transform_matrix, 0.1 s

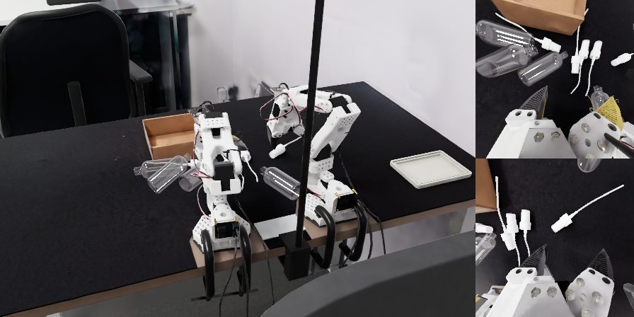R 173 -92 55, 27 6 -96, -5 -100 -7, 78. L 128 83 68, 40 -9 -91, 12 -98 14, 88. Camera -698 326 620, 80 -28 -53, -33 -94 0
right matrix: 0.963 -0.046 0.266 0.173 -0.065 -0.996 0.060 -0.092 0.262 -0.075 -0.962 0.055; gripper: 0.078
left matrix: 0.909 0.117 0.401 0.128 0.164 -0.983 -0.086 0.083 0.384 0.144 -0.912 0.068; gripper: 0.088

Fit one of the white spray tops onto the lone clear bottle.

right matrix: 0.983 -0.078 0.169 0.191 -0.089 -0.994 0.059 -0.067 0.163 -0.073 -0.984 0.056; gripper: 0.061
left matrix: 0.925 0.128 0.358 0.132 0.173 -0.980 -0.095 0.074 0.339 0.149 -0.929 0.072; gripper: 0.077
